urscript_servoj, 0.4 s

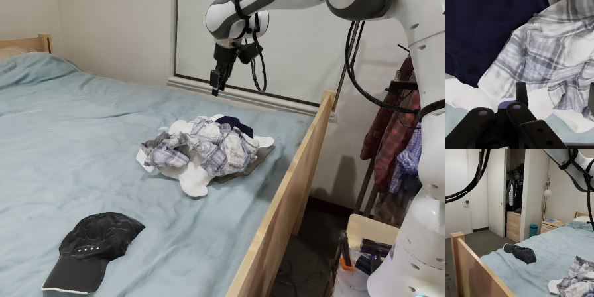R joints -28 32 -8 -85 3 129 -35, 618 -434 288, 16 -13 -98, 1 99 -13, 51. Camera 222 560 601, 30 -84 -45, -92 -38 9
servoj([-0.4973, 0.5551, -0.1376, -1.4884, 0.0582, 2.2429, -0.6158])
rq_move(107)

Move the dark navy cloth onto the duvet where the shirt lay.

servoj([-0.5212, 0.5544, -0.1990, -1.5076, 0.1421, 2.3087, -0.3716])
rq_move(108)
